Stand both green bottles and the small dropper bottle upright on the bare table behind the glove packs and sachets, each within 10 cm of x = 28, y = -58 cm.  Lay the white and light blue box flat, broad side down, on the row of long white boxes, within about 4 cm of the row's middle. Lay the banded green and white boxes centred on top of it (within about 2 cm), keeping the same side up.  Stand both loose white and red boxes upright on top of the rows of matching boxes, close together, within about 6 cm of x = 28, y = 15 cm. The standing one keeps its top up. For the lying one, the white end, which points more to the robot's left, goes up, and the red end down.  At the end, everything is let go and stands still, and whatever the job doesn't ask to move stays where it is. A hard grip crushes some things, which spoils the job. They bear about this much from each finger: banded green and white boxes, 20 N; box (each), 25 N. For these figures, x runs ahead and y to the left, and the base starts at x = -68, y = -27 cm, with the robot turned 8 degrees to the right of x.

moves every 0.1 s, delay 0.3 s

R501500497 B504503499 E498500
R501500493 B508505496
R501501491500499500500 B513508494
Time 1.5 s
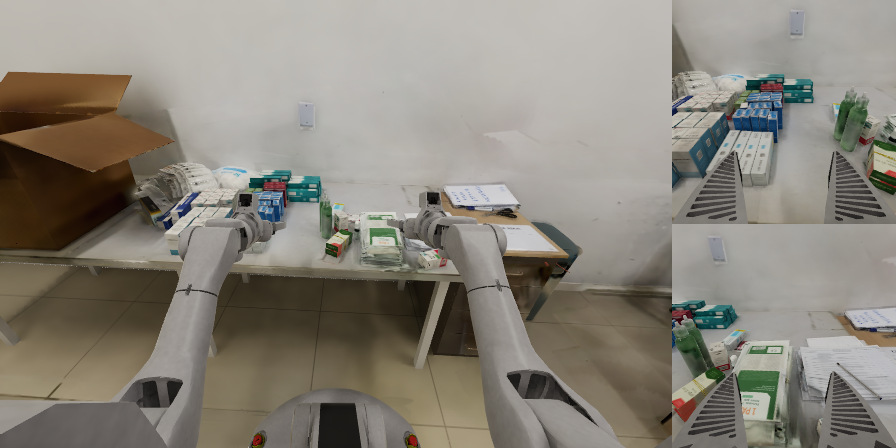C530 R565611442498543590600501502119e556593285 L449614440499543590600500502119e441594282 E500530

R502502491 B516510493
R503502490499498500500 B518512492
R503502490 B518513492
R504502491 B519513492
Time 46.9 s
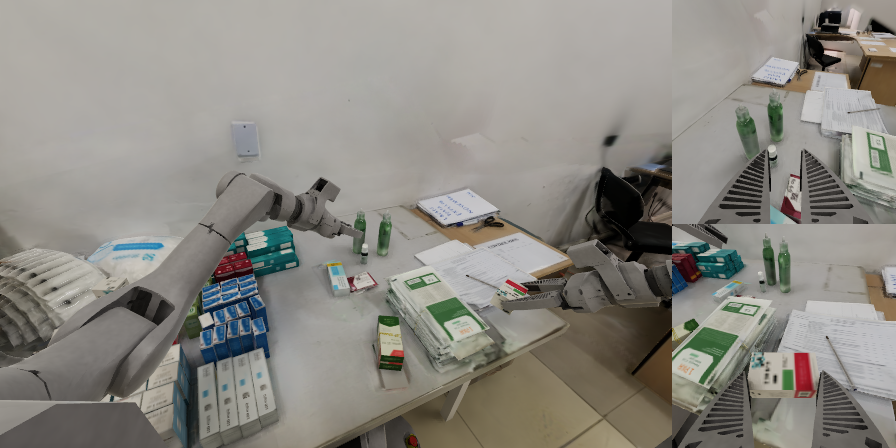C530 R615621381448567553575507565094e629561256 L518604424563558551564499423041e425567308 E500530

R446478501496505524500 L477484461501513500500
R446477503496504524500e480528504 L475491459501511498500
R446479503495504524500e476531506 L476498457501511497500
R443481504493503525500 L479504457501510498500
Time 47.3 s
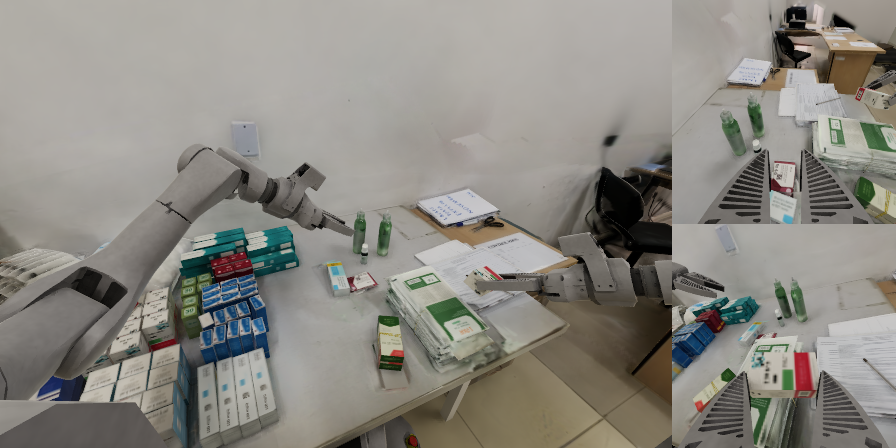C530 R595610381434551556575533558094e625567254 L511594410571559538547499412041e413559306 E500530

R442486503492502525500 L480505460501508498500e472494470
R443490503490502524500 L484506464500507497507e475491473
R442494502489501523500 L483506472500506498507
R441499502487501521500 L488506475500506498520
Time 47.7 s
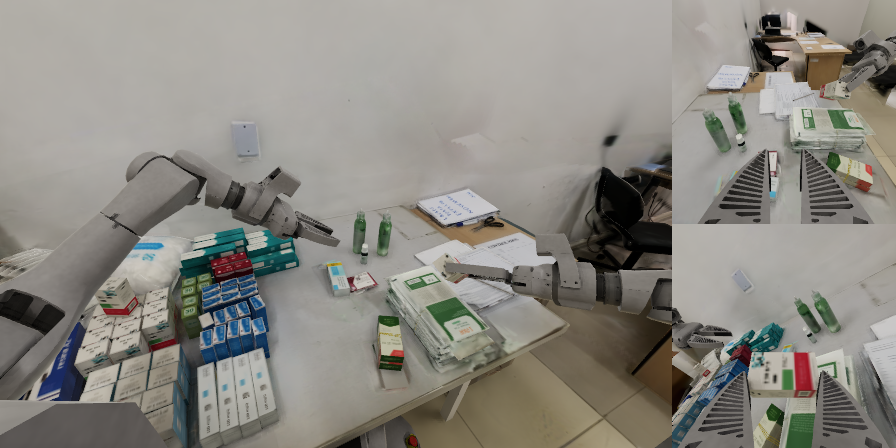C530 R573603382423531556561562550094e617577256 L502592393578556528534500406041e401559295 E500530

R442503502486501521500 L492506478501505498518
R441508500485500521500 L499509484500503499526e491493490
R442512501484499520500 L504511489500503499519e494492496
R446512501485499518500e473511507 L504509497500501500510
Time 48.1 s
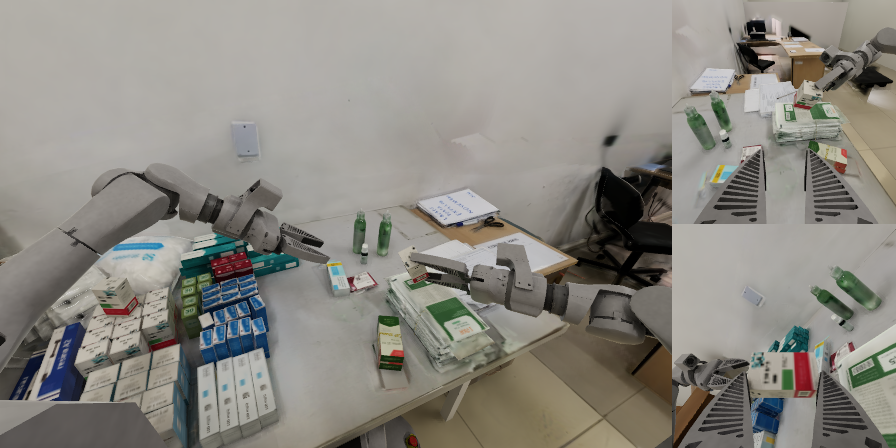C530 R552602382418518554542583537094e606587260 L497594384581554522527499404054e395557287 E500530

R451510501486499516500e480507504 L505506501
R464512503488500511500 L505503500
R468508503490499510500
R475503502493499508500 Le497492501
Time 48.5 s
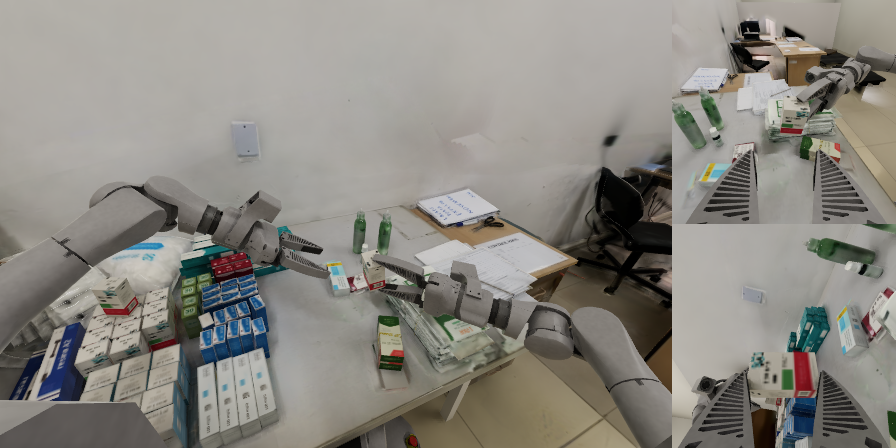C530 R526607381413505549513598514094e590594264 L498599379582553519523499403079e393555284 E500530

R481501501496500506500e498500501 Le496491501
R490500501498500503500e505499498 L498496502
R502502502 L500498500
R503500502
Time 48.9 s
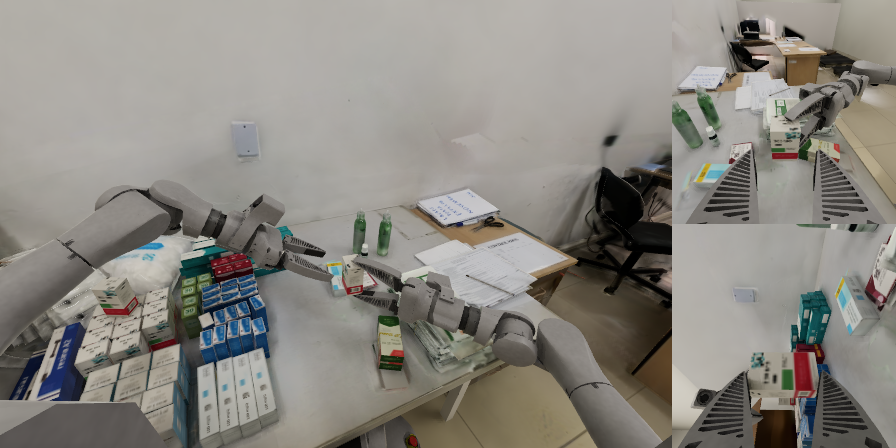C530 R514610381412500548501600501094e584596266 L499600379582553519523499403079e393555285 E500530

hold
hold
hold
hold
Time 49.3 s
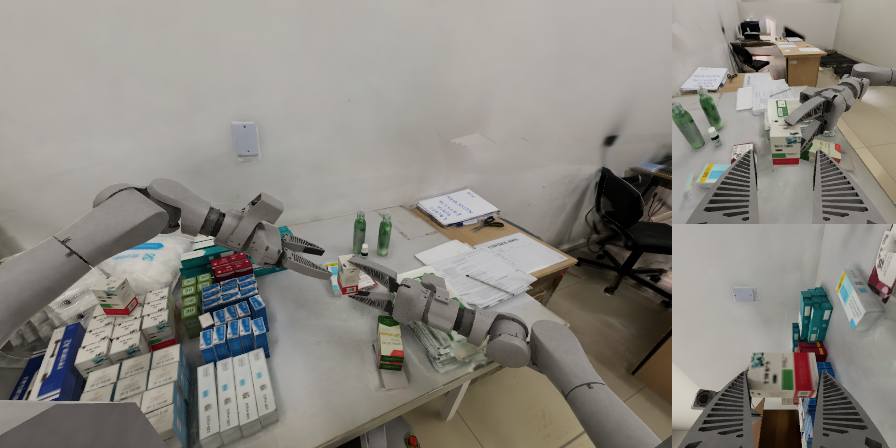C530 R513611382412500548499600500094e585595266 L498600379582553519523499403079e392554285 E500530

hold
L507506501500499499500
L514512502500498500500
L521518502500498500496
Re509498498 L524520504
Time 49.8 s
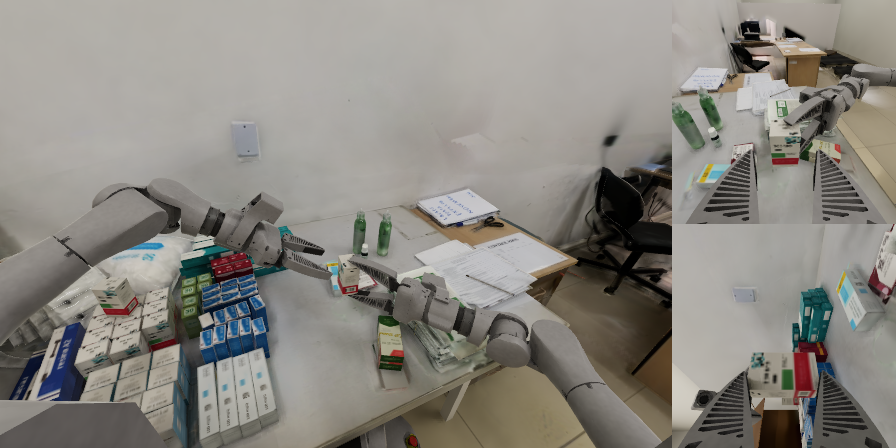C530 R513611382412500548499600500094e585595266 L499600380583553520524499403079e393554285 E500530

Re511497497 L523518504500499500494
R502500500 L519513505500499500495
R499498499 L513509504500499500494
L509507504500500501494
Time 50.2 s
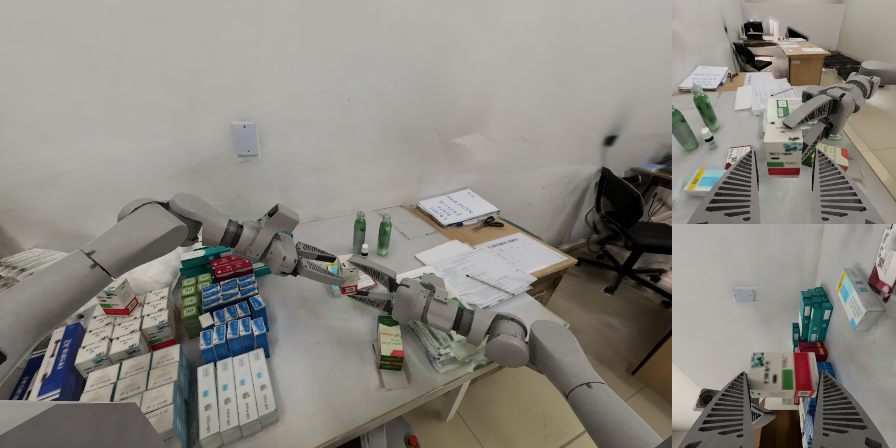C530 R513611382412500548499600500094e586595265 L507606381582552521526499403074e396558287 E500530

L504505503500500501494
L502502502500500501495
Re508498498 L500502501500500501495
Re509497498
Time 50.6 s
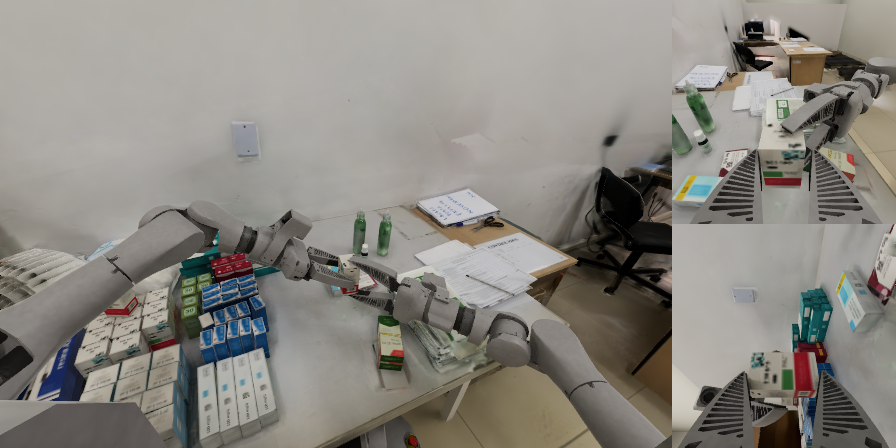C530 R513611382412500548500600500094e587595265 L512610382582552522526499404065e399561289 E500530

L500502499
hold
L500501499500500500495
L500501499500500500495
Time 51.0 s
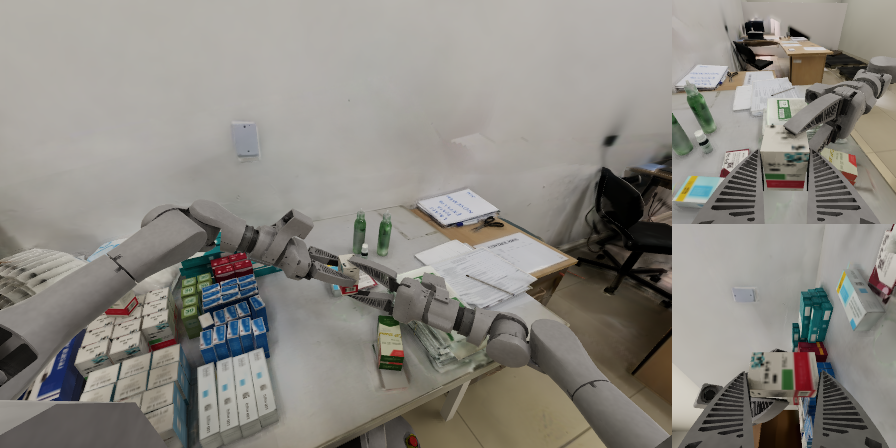C530 R513611382412500548499600500094e589594265 L513610383582552522526499404061e399561290 E500530

L500501500500500500495
L500500500500500500507
R500499500500500500527
R500500500500500500527
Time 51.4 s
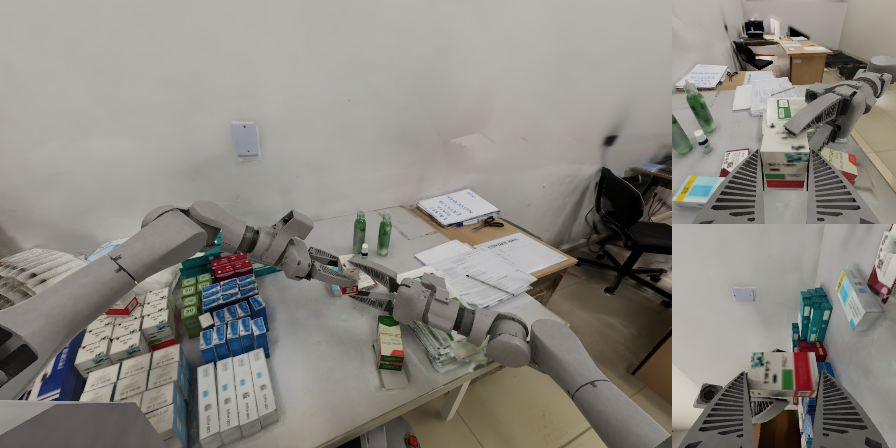C530 R513611382412500548500600500094e589594265 L513610383582553522526499404060e399561290 E500530

R504501498500500500515
R507501495
R514503491
R520502487e517495490
